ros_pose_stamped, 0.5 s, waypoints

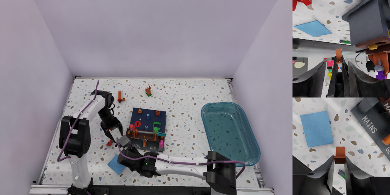R 150 98 94, 48 42 -77, 67 -74 2, 18. L 255 172 112, -41 -31 -86, 54 -84 4, 42. Camera -94 14 996, 56 1 -83, 1 -100 -1
right_pose: {position: {x: 0.1503, y: 0.0978, z: 0.0940}, orientation: {x: -0.875, y: -0.343, z: -0.321, w: 0.114}}
right_gripper: {position: 0.0178}
left_pose: {position: {x: 0.2550, y: 0.1720, z: 0.1120}, orientation: {x: 0.926, y: 0.268, z: -0.249, w: 0.093}}
left_gripper: {position: 0.0421}

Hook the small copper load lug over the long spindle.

right_pose: {position: {x: 0.1854, y: 0.1458, z: 0.1134}, orientation: {x: -0.835, y: -0.261, z: -0.457, w: 0.162}}
right_gripper: {position: 0.0000}
left_pose: {position: {x: 0.2449, y: 0.1828, z: 0.1044}, orientation: {x: 0.923, y: 0.261, z: -0.275, w: 0.071}}
left_gripper: {position: 0.0428}
